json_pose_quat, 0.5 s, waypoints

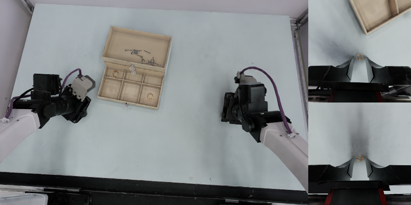R 333 -260 17, 45 -2 -89, -4 -100 0, 40. L 319 281 17, 37 -27 -89, -59 -81 0, 39. Camera 147 1 753, 28 2 -96, 6 -100 0
{"right": {"position": [0.333, -0.260, 0.017], "rotation": [0.007, 0.973, -0.018, 0.232], "gripper": 0.040}, "left": {"position": [0.319, 0.281, 0.017], "rotation": [0.075, 0.925, -0.300, 0.223], "gripper": 0.039}}

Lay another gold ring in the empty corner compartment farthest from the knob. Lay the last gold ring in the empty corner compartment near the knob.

{"right": {"position": [0.332, -0.260, 0.029], "rotation": [0.005, 0.973, -0.021, 0.230], "gripper": 0.014}, "left": {"position": [0.319, 0.281, 0.028], "rotation": [0.076, 0.925, -0.298, 0.225], "gripper": 0.014}}
